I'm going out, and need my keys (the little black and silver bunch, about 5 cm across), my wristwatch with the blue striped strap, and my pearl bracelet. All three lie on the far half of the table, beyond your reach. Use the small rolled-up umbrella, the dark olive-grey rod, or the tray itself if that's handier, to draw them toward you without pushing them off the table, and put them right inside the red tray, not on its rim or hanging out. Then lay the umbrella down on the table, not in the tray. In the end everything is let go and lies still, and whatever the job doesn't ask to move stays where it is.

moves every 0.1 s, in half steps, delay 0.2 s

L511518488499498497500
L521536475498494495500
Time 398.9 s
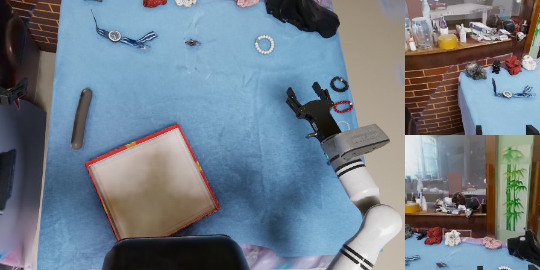C573 R577660326474526593596501527064e570651208 L416657322519556581597501477065e419649223

L528550465498494492495
L529552463499492490495e543516430
L529554463499492490494e542510423
L524554461499492493500
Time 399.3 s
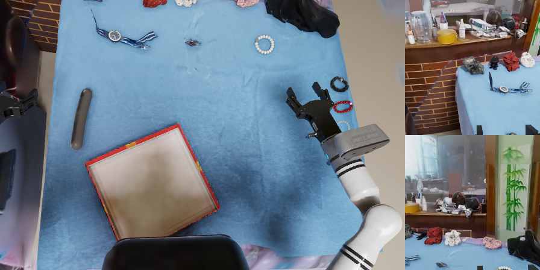C573 R577660326474526593596501527064e570651208 L420664317518556581598498480062e427651216

L526552462499490490500
L527552463499490490500e524488419
L521552461498492492495
L518554459498492492495
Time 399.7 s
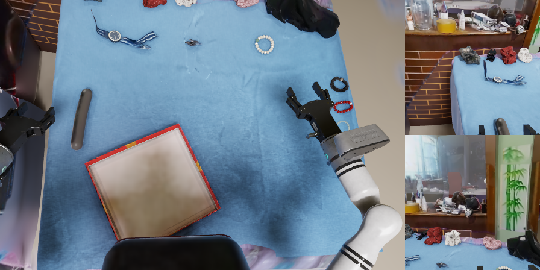C573 R577660326474526593596501527064e570651208 L427675310518555582598492484058e436652202

L521554461498490492494e517476432
L524552461498490492500
L507534474497494496500
L507528479498494495500e497484469
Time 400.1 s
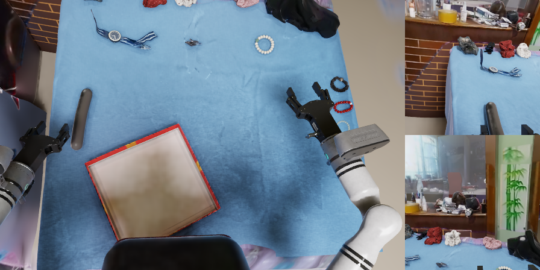C573 R577660326474526593596501527064e570651208 L432684304517554582598486489052e439649189

L515526481500496496500e491482466
L510536474497496496500
L504520484
L507516488499496497494
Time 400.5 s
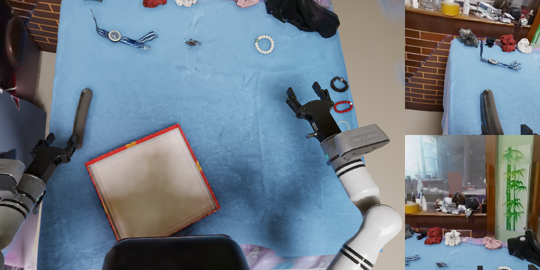C573 R577660326474526593596501527064e570651208 L436691298516555582598483492050e440645181

L508516490499496497494e472486480
L508516489e460484478
L500514487499502502500
L501514489
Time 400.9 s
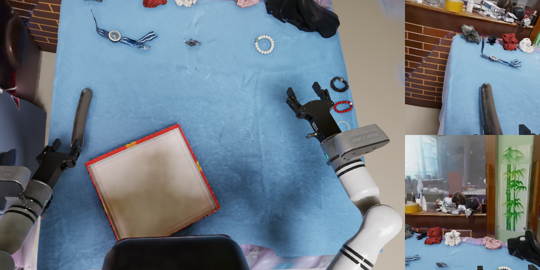C573 R577660326474526593596501527064e570651208 L438694296515554583598480495045e440643178

L503514490499498497500
L506512489
L504510493e474490490
L500506496e472492494
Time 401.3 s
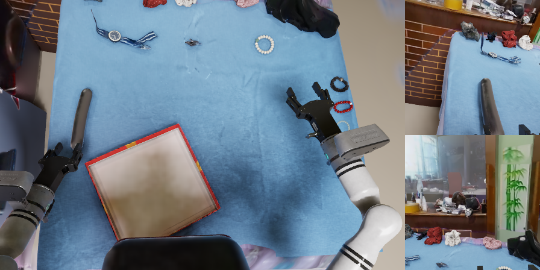C573 R577660326474526593596501527064e570651208 L438697294515554583598479495045e436641176

L496502498
hold
hold
hold
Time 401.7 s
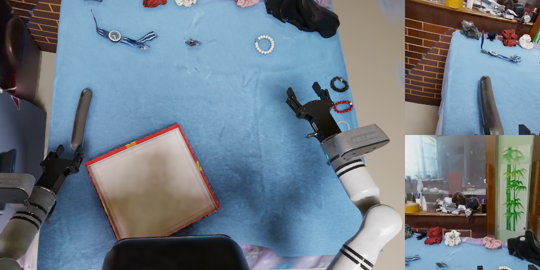C573 R577660326474526593596501527064e570651208 L439698294515555582598479496045e434641175

hold
L501516514501498507500
L502534530500498513500
L506536535500498512500e516524534
L504530534501498510500e504518530
L504526525502502508500
L506520519
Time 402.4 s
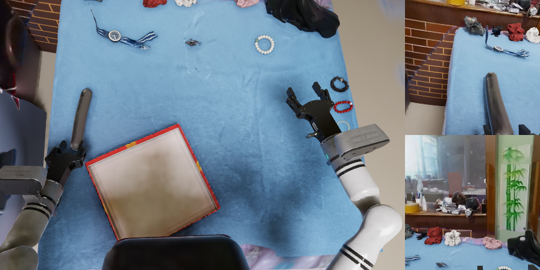C573 R577660326474526593596501527064e570651208 L438703298510556582599485498045e437644179

L504518514
L503516511
L502508505499500502460
L501502503499500502460
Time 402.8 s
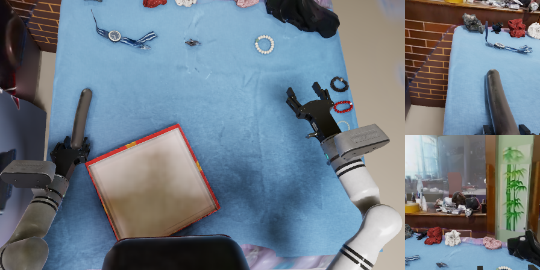C573 R577660326474526593596501527064e570651208 L439709302509555583599489497045e436646184

L500500500500500500469e491498500
L500498500501500498476e489498499
L500498500501500503477
L500498500500498500477
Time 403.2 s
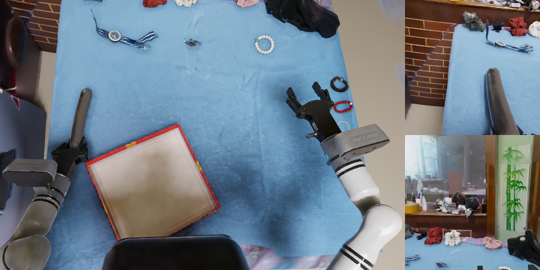C573 R577660326474526593596501527064e570651208 L439710303509556582599489497025e436647185

L500468512e504502502
L500436525e507504508
L512420541502500501490
L529422548497498496490
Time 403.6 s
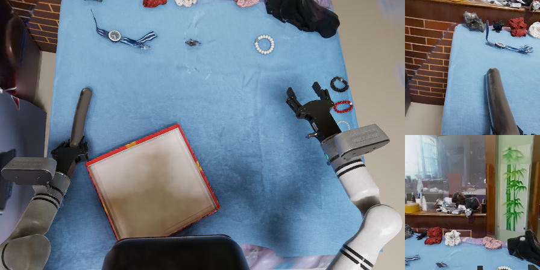C573 R577660326474526593596501527064e570651208 L439706304508557582599489498025e437647186

L542440548490490485490
L548458546485486481490
L556474544484486480490
L559474546485488482490
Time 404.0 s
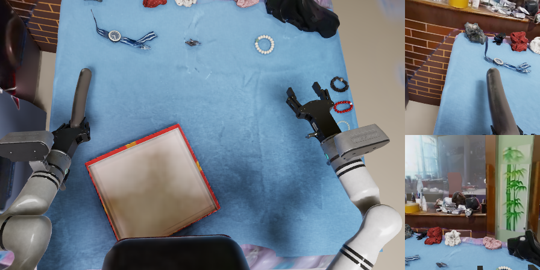C573 R577660326474526593596501527064e570651208 L444694312508561579598480506025e438650195

L559476546485486482490
L562478545485484482490
L564476546485484482490
L563476543486484483490e465470618
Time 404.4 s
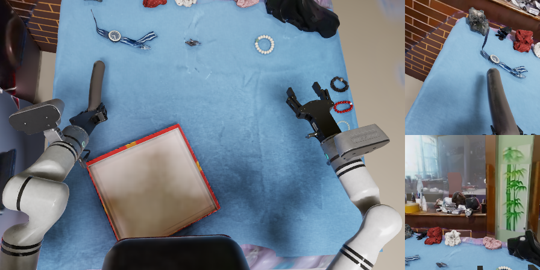C573 R577660326474526593596501527064e570651208 L455690320511570570592466520025e434652215

L542482527493492492490e452472579
L522486526495498497490
L522492526490490490490
L539486524492492486490
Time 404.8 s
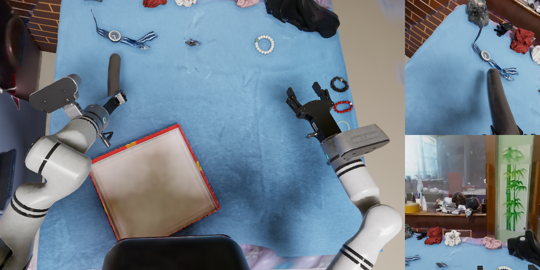C573 R577660326474526593596501527064e570651208 L465687327512575565585458532025e430648234

L531490515496496491490e487476541
L521494512495496493490e474474538
L510494515495498497490
L512492516497496496490
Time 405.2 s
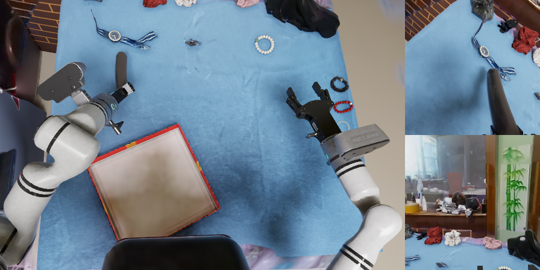C573 R577660326474526593596501527064e570651208 L471686331515578561579453540025e432645243

L515494510497496496490
L514496508496498495490e480476528
L516496509497498494490e473472533
L507494513499498497490
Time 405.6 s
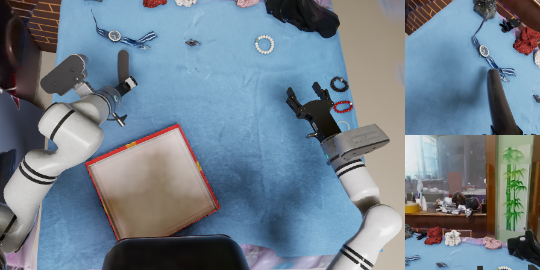C573 R577660326474526593596501527064e570651208 L474685333516580559576452544025e431642248

L503494511
L505496503e491486513
Le490488510
hold
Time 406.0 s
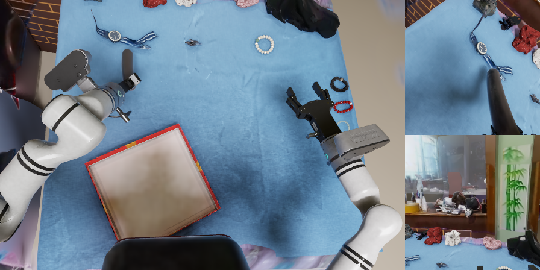C573 R577660326474526593596501527064e570651208 L476684334517580558574451546025e428638252

hold
hold
hold
hold
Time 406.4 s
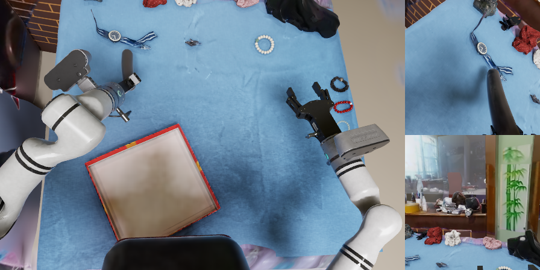C573 R577660326474526593596501527064e570651208 L475684334517580558574451546025e427637253

L496502528499498497490
L491504554498496495490
L486500568500494496490
Re528490479 L486500568500494496490
Re534486475 L487500570501494494490
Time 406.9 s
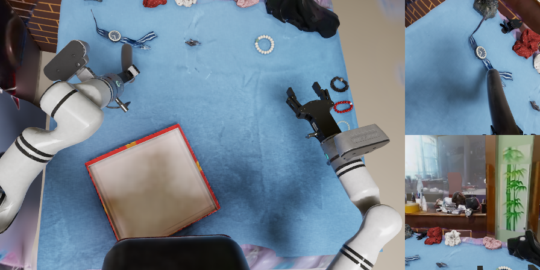C573 R577660326474526593596501527064e570651207 L474685342517580557572450548025e428635256

R508502498 L486500572501494494490
L488498571501494494490
R496502500 L489504569501494494490
Re530486478 L489514569501496494490
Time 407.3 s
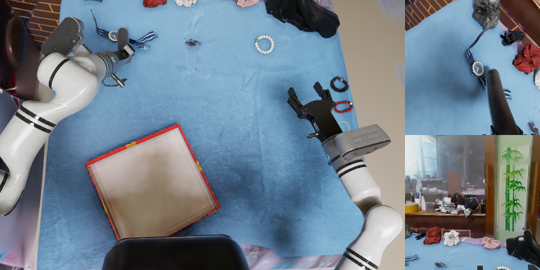C573 R578659326474526593596500527064e573650205 L471686356518579558568447551025e431628262

Re536484476 L492514557500496496490
R505502498 L498518533
L505526516
L499526493496504500490
